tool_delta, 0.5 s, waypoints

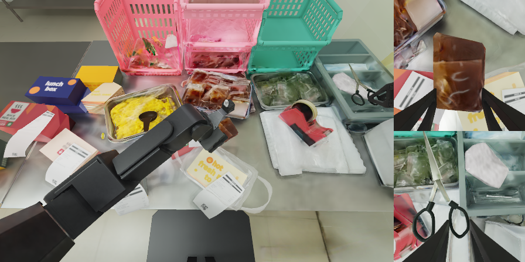R 565 383 334, 3 84 55, 100 -4 1, 29. L 58 458 238, 43 87 22, 55 -6 -83, 61. Base. Camera 583, 0 87 49, 100 0 0

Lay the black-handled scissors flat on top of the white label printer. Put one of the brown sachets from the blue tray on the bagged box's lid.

R433590447474492549495 L422555466506509465495 B500500500
